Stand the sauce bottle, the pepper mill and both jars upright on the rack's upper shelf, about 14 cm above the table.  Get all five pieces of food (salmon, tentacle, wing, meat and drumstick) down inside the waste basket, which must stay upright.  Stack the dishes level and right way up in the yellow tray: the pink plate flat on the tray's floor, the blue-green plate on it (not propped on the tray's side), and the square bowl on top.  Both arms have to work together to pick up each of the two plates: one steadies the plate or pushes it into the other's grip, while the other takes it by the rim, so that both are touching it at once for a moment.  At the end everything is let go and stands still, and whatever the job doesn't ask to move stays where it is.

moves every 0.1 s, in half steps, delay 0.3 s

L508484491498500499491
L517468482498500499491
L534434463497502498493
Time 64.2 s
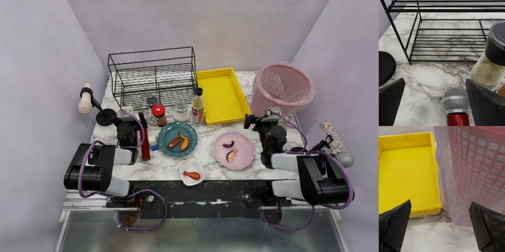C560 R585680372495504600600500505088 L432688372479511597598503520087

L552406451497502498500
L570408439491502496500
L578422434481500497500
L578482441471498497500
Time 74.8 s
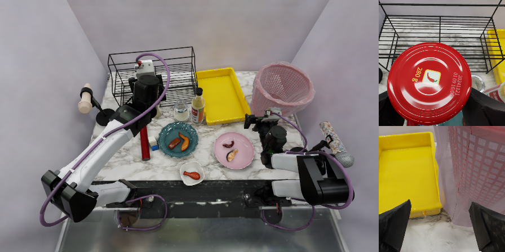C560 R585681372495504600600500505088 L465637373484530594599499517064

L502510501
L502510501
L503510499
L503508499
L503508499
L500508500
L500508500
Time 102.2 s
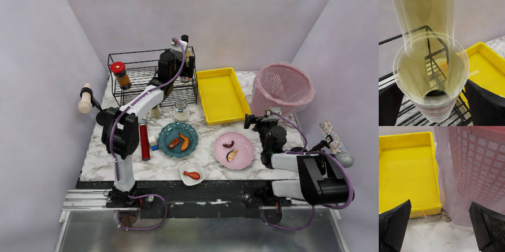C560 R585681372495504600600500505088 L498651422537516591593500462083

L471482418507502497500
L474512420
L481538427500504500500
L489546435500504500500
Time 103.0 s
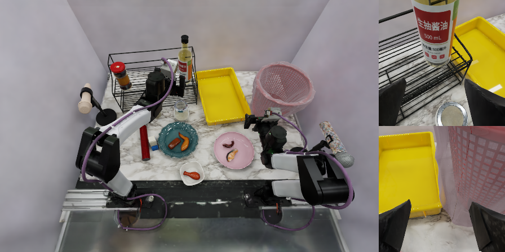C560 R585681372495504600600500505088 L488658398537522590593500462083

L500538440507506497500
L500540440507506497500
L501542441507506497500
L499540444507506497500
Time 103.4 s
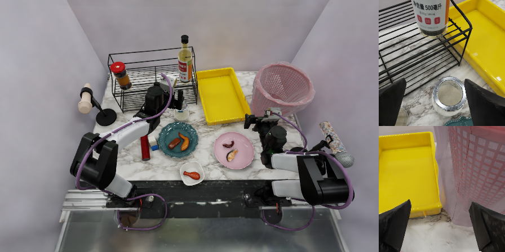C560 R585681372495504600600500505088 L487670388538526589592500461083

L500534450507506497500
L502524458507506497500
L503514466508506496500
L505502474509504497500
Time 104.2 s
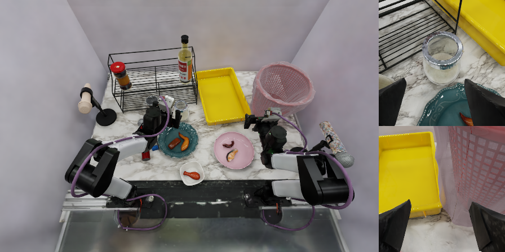C560 R585681372495504600600500505088 L484685375540529587591500458083

L505502482507504497500
L503502481507504497500
L503502481507504497500
L506498484507502497500
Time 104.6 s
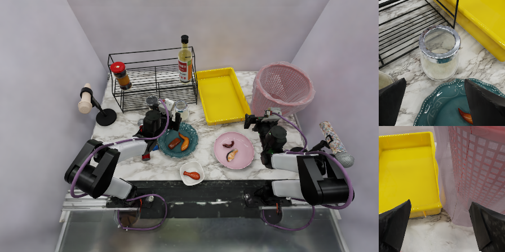C560 R585681372495504600600500505088 L484687373541529587591500457083

L508492488507504497500
L507490493507502497500
L504490493505502496500
L504490493
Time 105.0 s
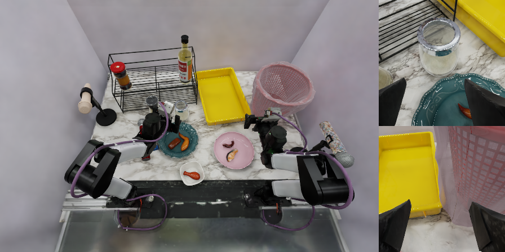C560 R585681372495504600600500505088 L484689371541529586590500457083

L504492493
L504492493
L503494495
L503496499
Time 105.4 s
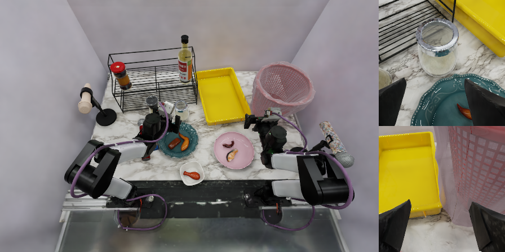C560 R585681372495504600600500505088 L484688371541528586590500457083

hold
hold
hold
hold
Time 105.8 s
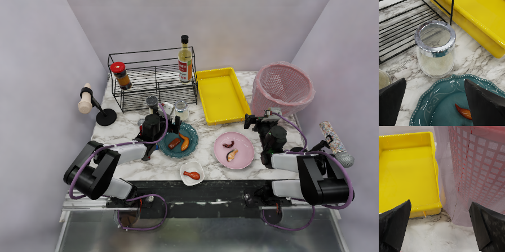C560 R585681372495504600600500505088 L485687371542526587590500456083

L504512512496500502500
L510520524494500506500
L523534549491500506500
L529540568488500507500
L526534561491500506500
L523526556494500506500
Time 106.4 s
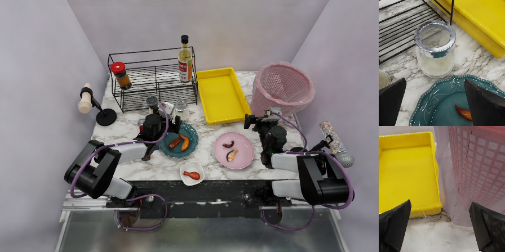C560 R585681372495504600600500505088 L486689372542528586590500456083

L519520547495500504500
L518518548495500504500
L514520541495500504500
L510520531494500506500
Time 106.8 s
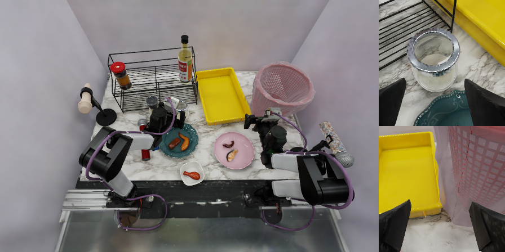C560 R585681372495504600600500505088 L490692381542531586590500456083

L508522527494500506500
L507522526494500506500
L506522523494500506500
L504522522494500506500
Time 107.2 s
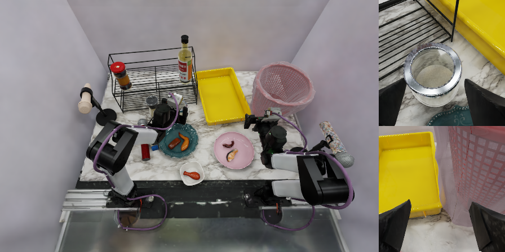C560 R585681372495504600600500505088 L492693386542531586590500456083

L504520522495500504500
L504520522495500504500
L502520516495500504500
L499518512495500504500
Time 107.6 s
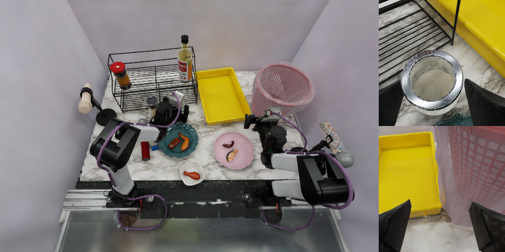C560 R585681372495504600600500505088 L494693389542531585590500456083

L499516509495500504500
L499514509495500504500
L499514509495500504500
L497516508495500504500
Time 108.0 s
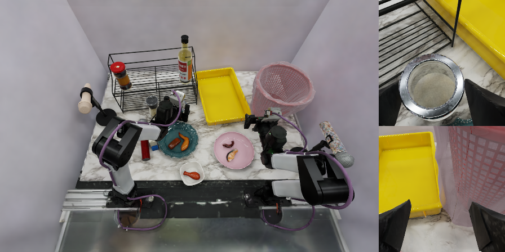C560 R585681372495504600600500505088 L494694390542531585590500456083

L497516505495500504500
L496514502
L497508501
hold
hold
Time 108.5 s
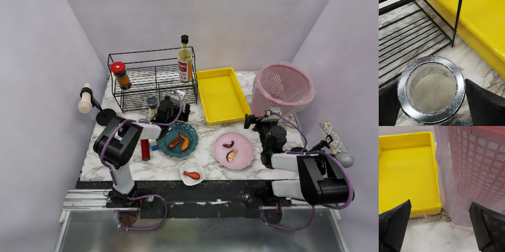C560 R585681372495504600600500505088 L495696390542533585590500456083

hold
hold
L500498500502502501460
L500498500502502501460
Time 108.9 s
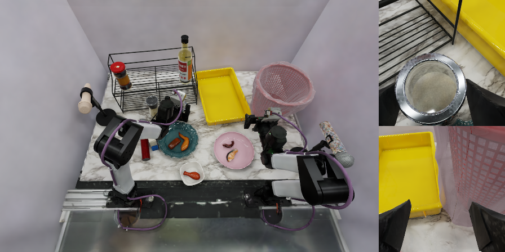C560 R585681372495504600600500505088 L495696390541534584590500456083

L502498501500500500460
L502498501500500500460
L500498500500500500460
L502478504506500499490
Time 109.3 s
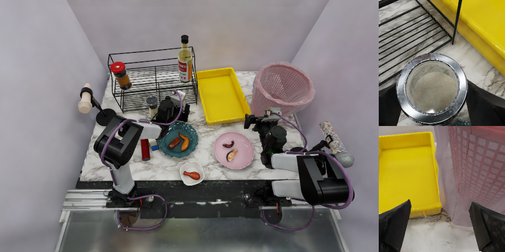C560 R585681372495504600600500505088 L495696390542534584590500456079

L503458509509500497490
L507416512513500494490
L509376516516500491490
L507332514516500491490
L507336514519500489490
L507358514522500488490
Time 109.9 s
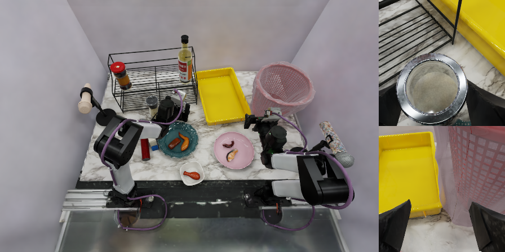C560 R585681372495504600600500505088 L495696390541537583590500456079

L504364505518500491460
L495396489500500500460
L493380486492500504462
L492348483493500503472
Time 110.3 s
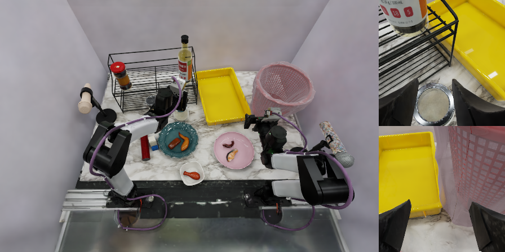C560 R585681372495504600600500505088 L496673394543525587589500455038

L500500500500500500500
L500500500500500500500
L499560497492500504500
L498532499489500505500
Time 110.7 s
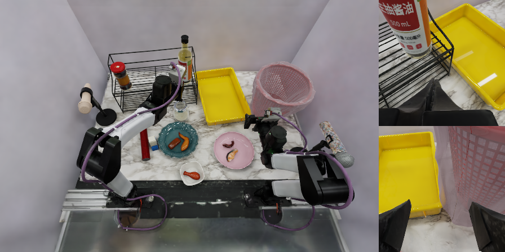C560 R585681372495504600600500505088 L497651395543522587589500455000

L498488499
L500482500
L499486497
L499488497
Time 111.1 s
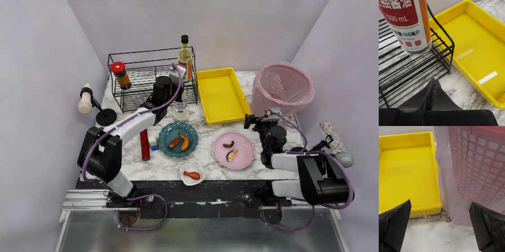C560 R585681372495504600600500505088 L497661395543528586589501455000

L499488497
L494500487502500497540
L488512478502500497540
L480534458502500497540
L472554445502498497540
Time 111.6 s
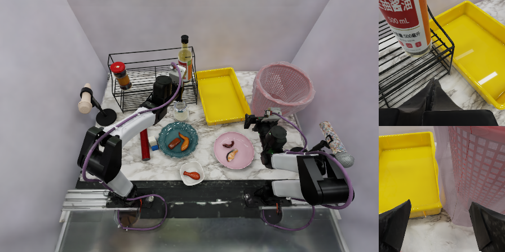C560 R585681372495504600600500505088 L497661395543528586589501455005

L477550451504498498540
L478546454505498496535
L478540454509498494512
L476542450509498494506
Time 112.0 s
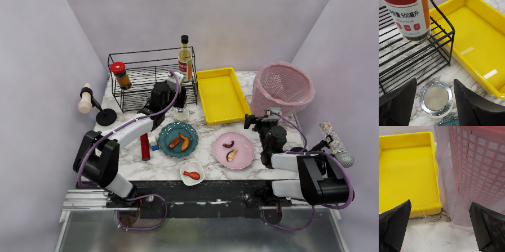C560 R585681372495504600600500505088 L493669387543531585589501455076

L476542450508498496500
L482532459509498494500
L485524466509498494500
L486520471509498494500
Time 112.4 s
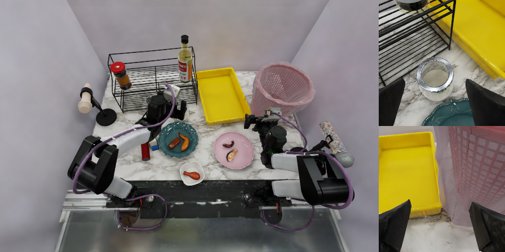C560 R585681372495504600600500505088 L489678380542531585589501455087

L489512481508498496500
L491508482506498494500
L492508483506498494500
L492510480505498496500
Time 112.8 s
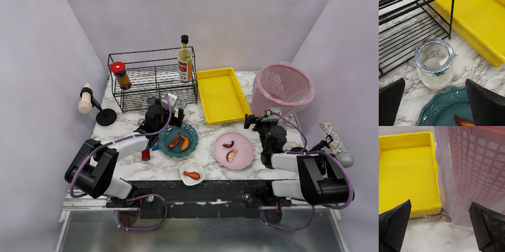C560 R585681372495504600600500505088 L487683375543529586589501455087

L492514480503498495500
L492514480
L491514482
L492512483
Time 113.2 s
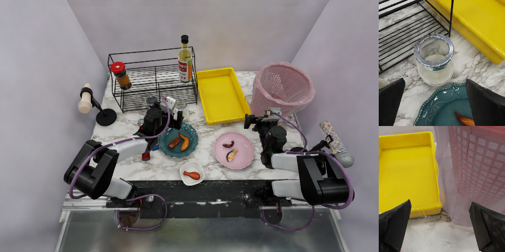C560 R585681372495504600600500505088 L486684374543528586589501455087

L494508487
L495504489
L497502491
L497504491
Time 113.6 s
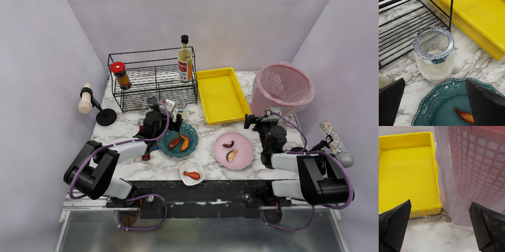C560 R585681372495504600600500505088 L485686372543528586589501455087

L497504491
L497506491
L496504492
L498500496
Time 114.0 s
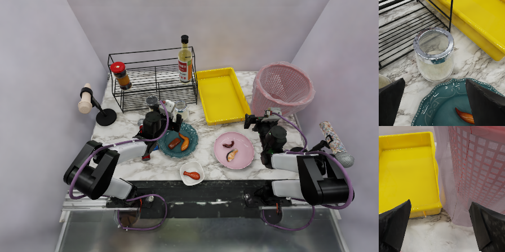C560 R585681372495504600600500505088 L485686372543527586589501455087

hold
hold
hold
L497504501
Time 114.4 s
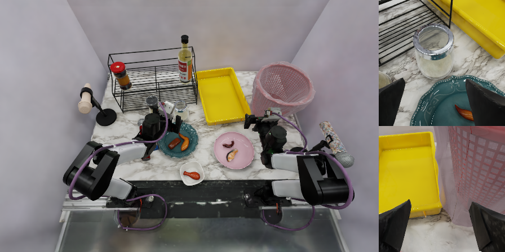C560 R585681372495504600600500505088 L485686371543526586589500455087

L497504501
L497504501
L498504499
L500504500
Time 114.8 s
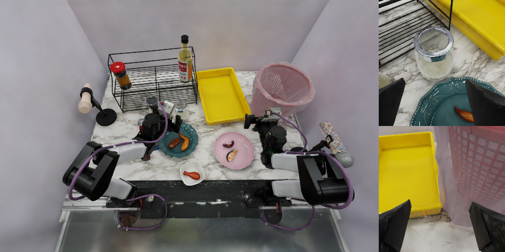C560 R585681372495504600600500505088 L485686371543526587590499456087

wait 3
L505514511498500503500
L510526521494500506500
L519542544490500508500
L527546564489500509500
L526530561494500506500
L527518557
L523512549498500503500
L524508550
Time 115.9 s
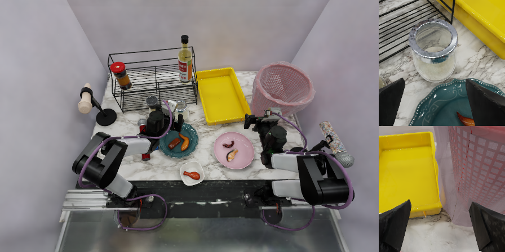C560 R585681372495504600600500505088 L488693377542532585590500456087

L520506545
L517510536
L513512528
L513510528
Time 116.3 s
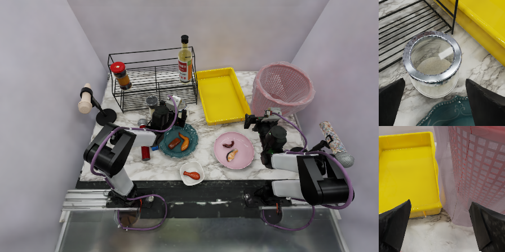C560 R585681372495504600600500505088 L491694384541532585590500456087

L511508527
L512508525
L512508525
L510512521
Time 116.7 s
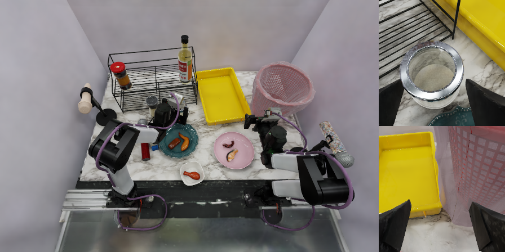C560 R585681372495504600600500505088 L493695387541532585590500456087

L506512516
L505512511
L504510508
L504508508
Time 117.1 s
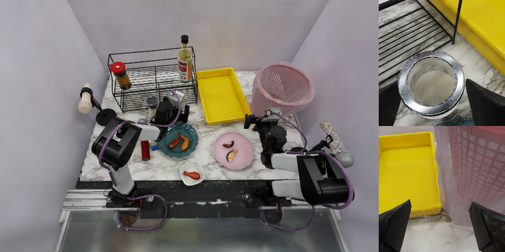C560 R585681372495504600600500505088 L494695389541532585590500456087

L503508509
L503508507
L501508503
L500506500
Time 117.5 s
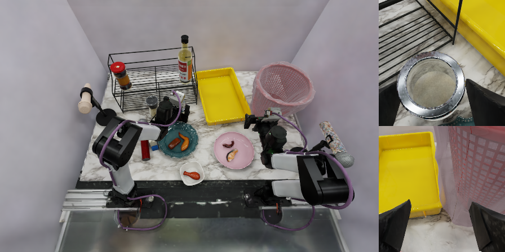C560 R585681372495504600600500505088 L494695390541532585590500456087

hold
hold
hold
hold
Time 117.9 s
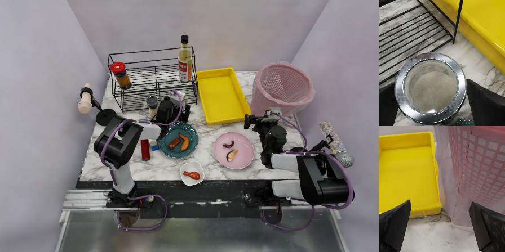C560 R585681372495504600600500505088 L494696390541534585590500456087

L500498500500500500460
L500498500500500500460
L500498500500500500460
L500498500500500500460
